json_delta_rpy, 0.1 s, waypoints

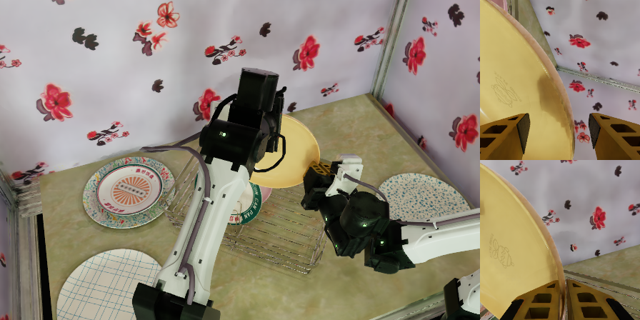R 310 -89 300, 99 -11 5, -10 -97 -24, 3. L 373 -11 405, 68 -53 -51, 46 -25 85, 51. Camera -196 262 964, 64 -24 -73, -35 -94 0

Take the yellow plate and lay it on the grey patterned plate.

{"right": {"position": {"x": -0.8, "y": -1.7, "z": 5.4}, "rotation": {"roll": -0.1, "pitch": 0.2, "yaw": 0.1}, "grip": 0.00}, "left": {"position": {"x": -27.5, "y": 21.3, "z": 19.4}, "rotation": {"roll": 0.4, "pitch": -0.3, "yaw": -0.4}}}
